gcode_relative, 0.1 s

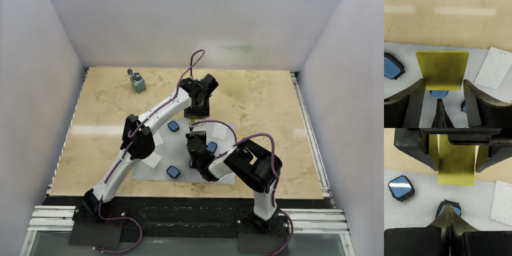R 350 -33 65, 97 14 -22, 14 -99 2, 0. L 418 -36 88, 39 -2 -92, 6 -100 4, 53. Camera -156 -34 966, 50 1 -86, 6 -100 2

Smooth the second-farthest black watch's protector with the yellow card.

T1 G91 G1 X-1.0 Y-0.3 Z-4.5
T2 G91 G1 X0.0 Y0.0 Z0.0 A0.0 B0.0 C0.0 S12.6
